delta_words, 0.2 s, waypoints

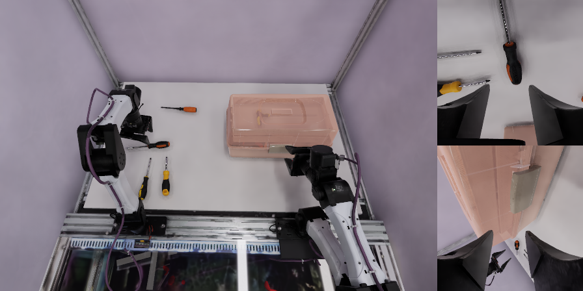R 244 751 423, -4 58 82, 4 82 -58, 46. L -312 842 563, -13 99 5, 8 -4 100, 57. Camera 944, -1 85 52, 100 1 0

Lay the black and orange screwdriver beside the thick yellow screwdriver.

R right 0 tipaway 0 open 1 L left 2 down 5 away 1 tipnear 3 ccw 7 tipleft 2 open 1
